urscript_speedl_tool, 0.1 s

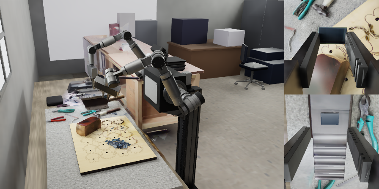R -390 652 1961, 1 100 0, 40 -1 -91, 34. L -238 588 1567, -20 72 66, 90 40 -16, 23. Base. Head 0 51. Camera 835, 0 34 94, 100 0 0

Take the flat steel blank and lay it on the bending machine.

speedl(in_tool([0.000, 0.000, 0.000, 0.00, 0.00, 0.00]), a=5) # right
rq_move(163) # right
speedl(in_tool([0.210, -0.280, -0.164, 0.70, 0.80, -0.35]), a=5) # left
rq_move(209) # left
set_base([0.000, 0.000, 0.00])
set_head([0.00, 0.00])
